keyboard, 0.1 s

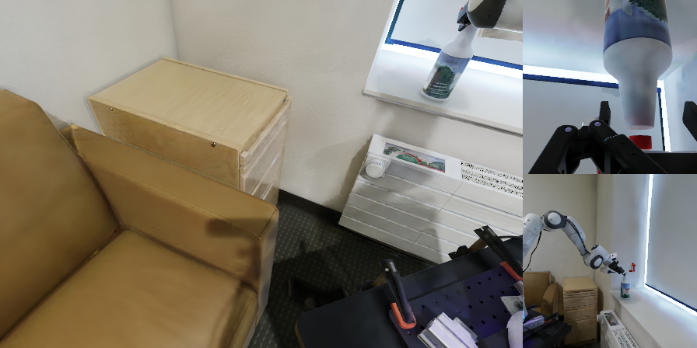R 602 213 826, 19 66 73, -97 1 25, 71. Camera 483, 4 70 72, 100 -5 0

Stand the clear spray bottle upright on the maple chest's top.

> d2 f6 w7
